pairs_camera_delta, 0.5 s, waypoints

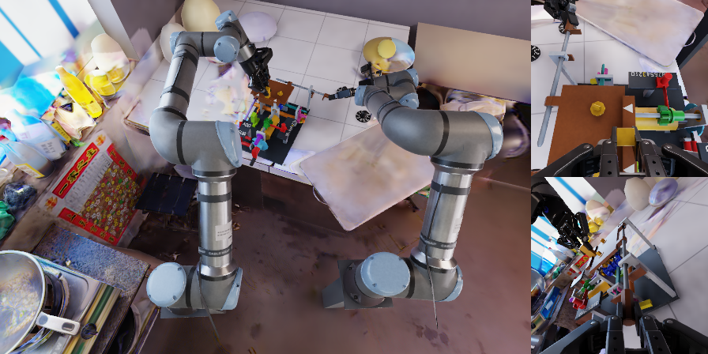R 280 -338 1210, -93 14 34, 30 -24 92, 17. L 6 -352 1172, 46 58 67, -42 81 -41, 21. Camera 1068, -2 -47 -89

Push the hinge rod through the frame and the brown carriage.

R: position x=-11 y=-5 z=+2 rotation rx=+0.1 ry=+0.0 rz=-0.1 grip=-17 | L: position x=+0 y=+0 z=+0 rotation rx=-0.1 ry=+0.1 rz=+0.0 grip=-21
